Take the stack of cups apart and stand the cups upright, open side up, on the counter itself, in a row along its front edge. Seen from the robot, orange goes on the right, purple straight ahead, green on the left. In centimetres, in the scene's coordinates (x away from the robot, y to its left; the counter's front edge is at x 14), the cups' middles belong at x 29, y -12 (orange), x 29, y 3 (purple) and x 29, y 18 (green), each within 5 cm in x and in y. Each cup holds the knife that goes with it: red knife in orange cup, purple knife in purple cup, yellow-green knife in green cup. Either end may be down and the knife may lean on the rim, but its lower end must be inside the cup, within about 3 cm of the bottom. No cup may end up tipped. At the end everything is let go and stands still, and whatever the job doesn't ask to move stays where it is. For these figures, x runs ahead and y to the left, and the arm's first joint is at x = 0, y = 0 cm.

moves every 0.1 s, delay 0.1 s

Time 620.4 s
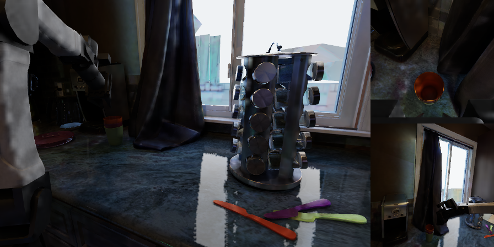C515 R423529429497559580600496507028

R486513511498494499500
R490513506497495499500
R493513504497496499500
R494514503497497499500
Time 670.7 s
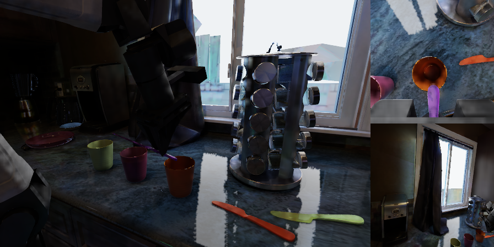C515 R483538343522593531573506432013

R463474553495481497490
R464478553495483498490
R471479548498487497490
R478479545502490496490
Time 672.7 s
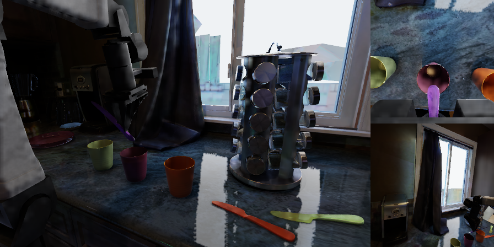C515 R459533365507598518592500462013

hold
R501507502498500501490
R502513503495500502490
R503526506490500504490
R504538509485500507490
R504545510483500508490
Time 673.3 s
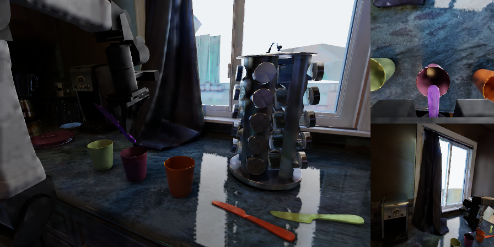C515 R459536366506599514592500462013

R504544510484500507490
R503537508487500506490
R503531507490500505490
R502526504493500504490
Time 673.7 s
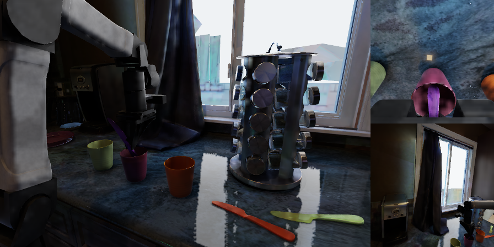C515 R460548370499600499592500462013

R501524503495500503490
R500524501495500503490
R499525497494500503490
R498522494493500503490
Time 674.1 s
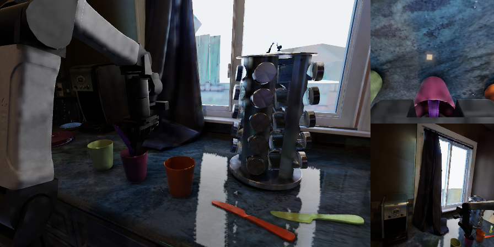C515 R462553373499600498592500462013

R496518491493500503490
R496516490493500503514
R496516490493500503511
R496516490493500503510
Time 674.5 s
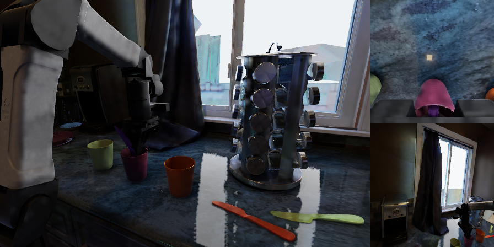C515 R462554373499600499592500462021

R496516490493500503500
R496513491494500503500
R498507495497500502500
R499502498
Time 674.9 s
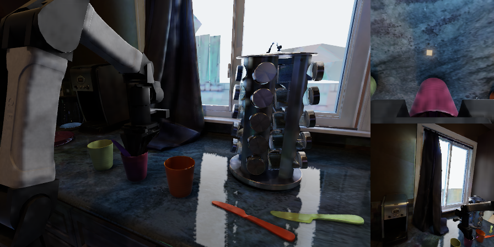C515 R461558371497600493592500462022

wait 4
R501492503503500499500
R503484506505500498500
R505469509509500496500
R507456512513501495500
R515448504517506492517
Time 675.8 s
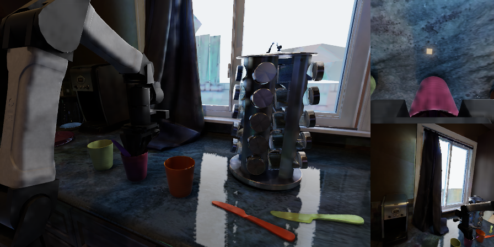C515 R461556371497600493592500462022

R521447494519510491517
R536459475520520489507
R545474462520526487500
R551485452519531486500
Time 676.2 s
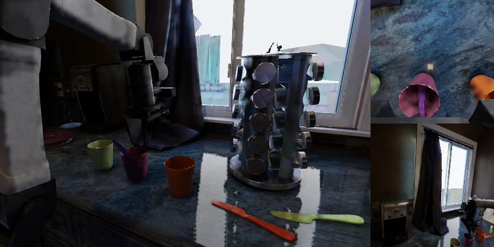C515 R469544367507599512586500449040

R551489449518532485500
R552489448516532482500
R551489448514532481500
R552490448512533479500
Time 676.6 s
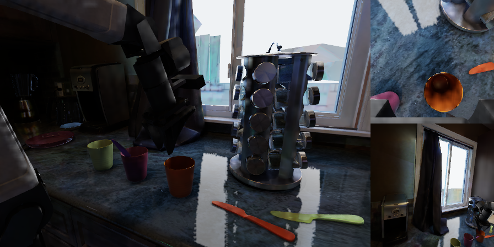C515 R489543351531592525562501422040

R553491447510533479500
R556496450507532479500
R560500455506532479500
R563509465503528482500
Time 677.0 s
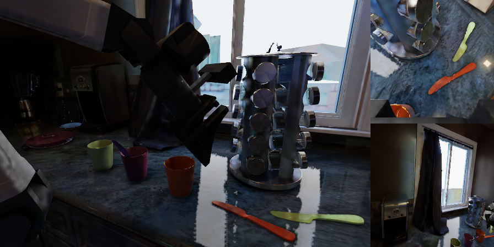C515 R513542335566573519527501404040

R565519472501526486500
R564532483500521491500
R563536489499518494500
R563534495499516494500
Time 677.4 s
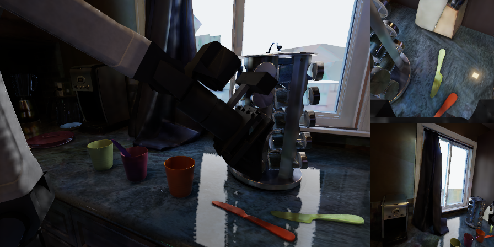C515 R534549331578562506507500400040

R569523498499515491500
R566508500500513489500
R559502499500512489500
R543497497500510491500
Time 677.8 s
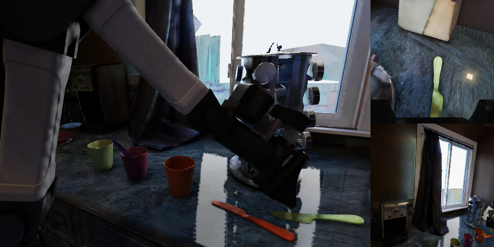C515 R553563332581558495495498400040

R532495497500508493500
R520491497501505495500
R516487498501504495500
R513486498501503495500
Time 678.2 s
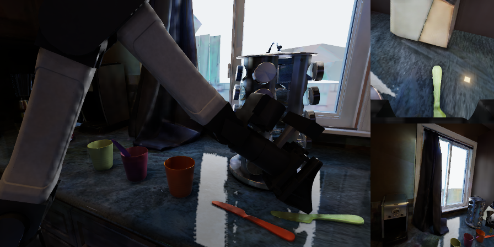C515 R560566332583556490490498401040

R513486498501503495500
R512487498501502496500
R511488498501502497500
R509490498501502497500
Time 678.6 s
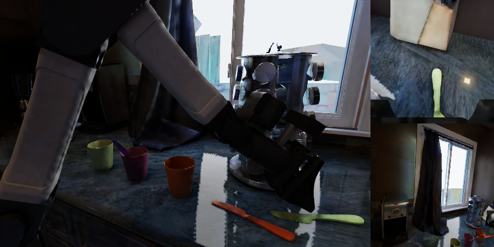C515 R562565332584554490489498401040

R504495498
hold
hold
hold
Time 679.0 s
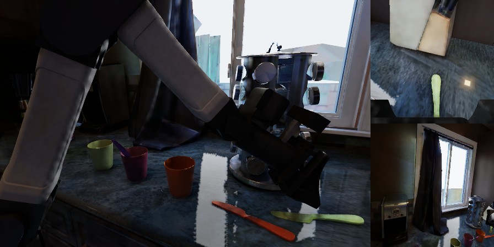C515 R563563332585552489487499401040

R505505498
R509509496500500499500
R512514494499501498500
R512517494499500498500
R509516497
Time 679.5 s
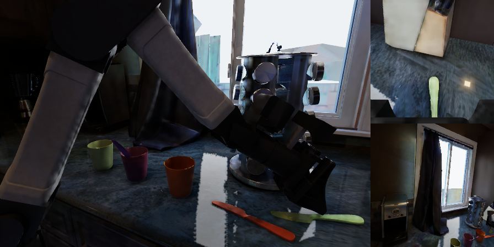C515 R566566330585551487485500401040

R505515498
R503512500
R502511501
R500508501
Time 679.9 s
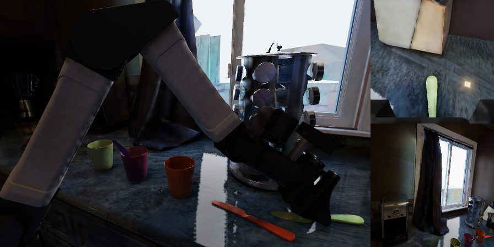C515 R568571329586550487484500401040

R499506501
R498506501
R497506501
R498506501
R498506501
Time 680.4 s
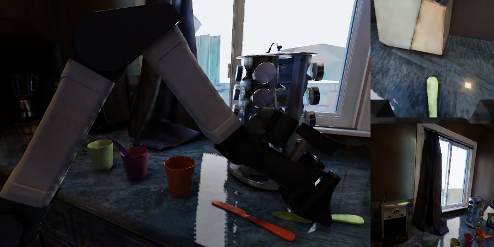C515 R569571329586549487484501401040

R497506501
R497506501
R497506501
R497505501
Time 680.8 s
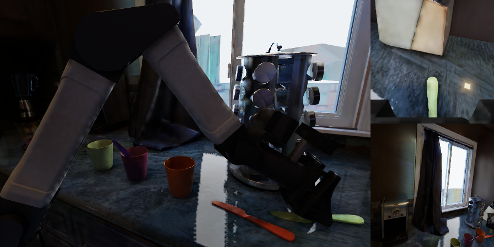C515 R569571329586549487485500401040

R497505500
R497505501
R497505501
R497505501500500501460
R497505501500500501460
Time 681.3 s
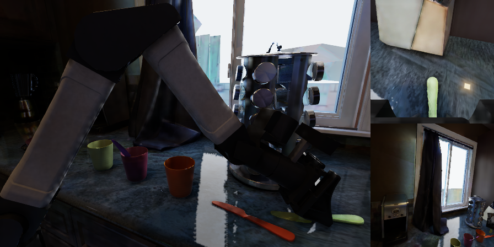C515 R569571329587548487486499401032

R496505499500500501475
R496505499500500501489
R496505499499501501489
R496505498499501501489
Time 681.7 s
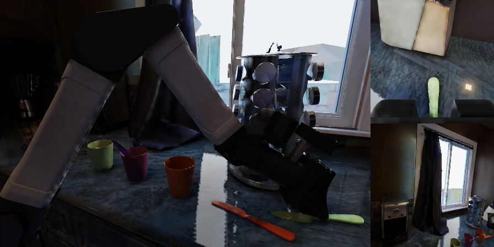C515 R569571329587548488486500401011

R497495499500501500490
R498485500500500498490
R499473500500500497490
R499461500500500496490
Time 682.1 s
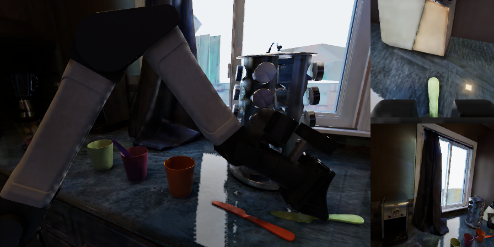C515 R569571329587548488486500401011

R496450500500498495490
R495439501501497492490
R484429502502491492490
R474421502503485493490
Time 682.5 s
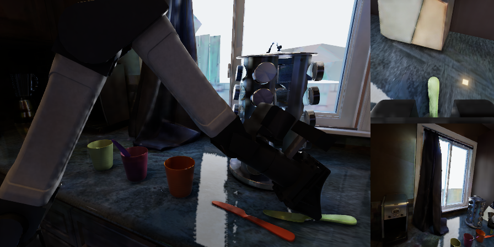C515 R563569328584553488488497401011

R458421500503479498490
R448423500503475501490
R443425502503472501490
R444425506503469499490
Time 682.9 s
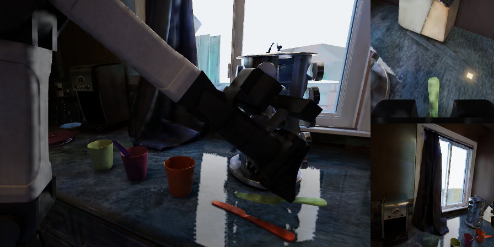C515 R545555325577564503507498400011

R443428511502468498490
R441432516501467498490
R441437526500467497490
R445438532500468495490
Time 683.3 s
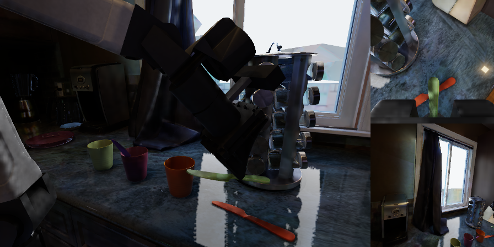C515 R519544326560576525535503406011

R451439543500469493490
R452444551500470492490
R454454556499473493490
R453461556498477494490
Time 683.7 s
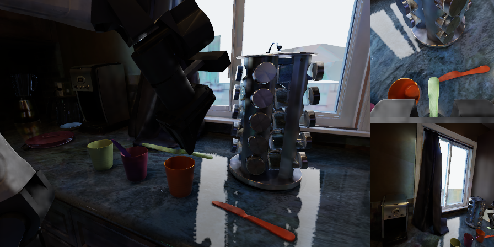C515 R497536338540583540564506423011

R455465555498480494490
R456467553498484494490
R455470551497485496490
R452475550496485497490
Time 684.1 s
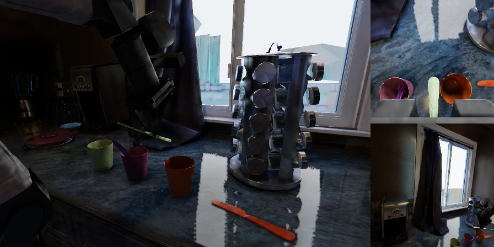C515 R474532359520589542587504451011

R448478546495484498490
R444479543495482498490
R441480537495480498490
R438481534495478499490
